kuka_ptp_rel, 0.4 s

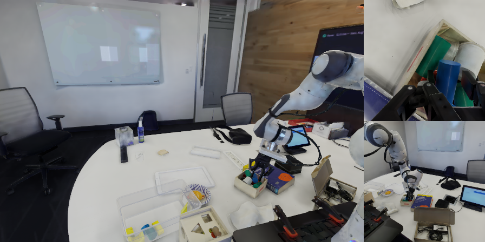R joints -28 49 14 -113 14 143 1, 498 -61 77, -19 39 -90, 55 80 23, 42. Camera -165 592 720, 89 -28 -36, -28 -96 3

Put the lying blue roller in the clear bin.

PTP_REL {A1 0.17, A2 0.20, A3 -0.14, A4 0.16, A5 -0.11, A6 0.11, A7 0.13}
GRIP(38.4)
